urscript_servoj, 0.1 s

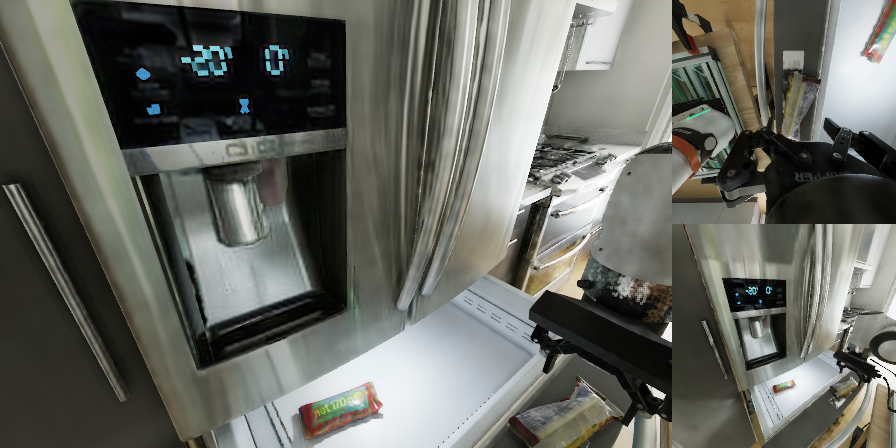R joints -12 -38 25 -167 20 127 96, 302 56 55, -1 1 -100, 98 -19 -1, 87. Camera 338 483 457, 67 -62 -42, -69 -72 -4
servoj([-0.2022, -0.6709, 0.4286, -2.9074, 0.3423, 2.2196, 1.6735])
rq_move(2)

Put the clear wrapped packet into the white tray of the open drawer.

servoj([-0.2225, -0.7054, 0.4652, -2.9525, 0.3811, 2.2670, 1.8048])
